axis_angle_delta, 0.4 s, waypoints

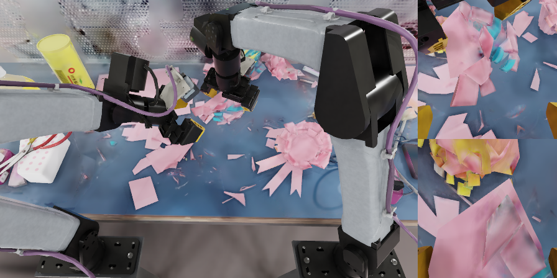R 378 -32 98, 24 -12 -96, -45 -89 -1, 88. L 300 68 117, 39 -72 -57, -88 -48 2, 93. Camera -85 11 546, 59 2 -81, 2 -100 -1

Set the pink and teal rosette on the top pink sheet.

right gripper: 8.6
left position: 2.0 -2.8 -2.5; rotation: -0.28 -0.92 0.27 2.8; gripper: 9.3
